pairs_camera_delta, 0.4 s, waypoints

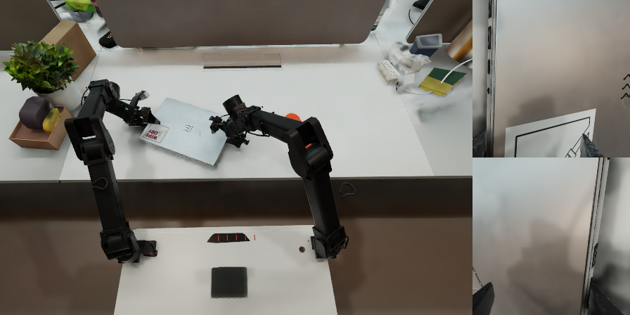R -60 -81 997, -48 19 86, 78 53 32, 64. L -333 -135 1025, 64 29 71, 75 -3 -66, 63. Camera 871, 0 -47 -88

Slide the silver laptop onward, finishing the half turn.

R: position x=-63 y=-64 z=-2 rotation rx=+10.8 ry=-10.8 rz=-8.6 grip=-2 | L: position x=+0 y=-19 z=-23 rotation rx=-3.9 ry=+1.2 rz=-11.9 grip=-2
